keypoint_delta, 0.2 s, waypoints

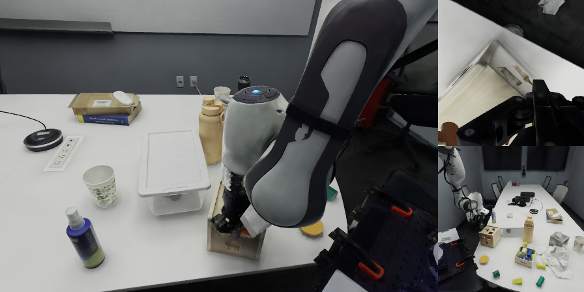R 60 485 340, 0 100 1, -82 0 -58, 1. Camera 611, 2 58 81, 100 -4 0

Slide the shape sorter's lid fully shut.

R500493495497500498505500503
